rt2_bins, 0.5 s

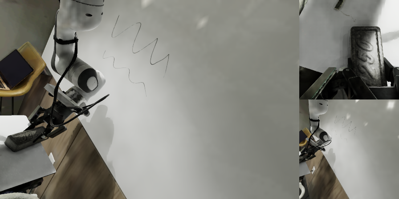R 371 41 73, -60 -25 -76, -39 92 1, 49. Camera 139 -410 537, 84 48 -24, 53 -65 55

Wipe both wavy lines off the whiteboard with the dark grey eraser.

0 140 120 214 138 71 116 230
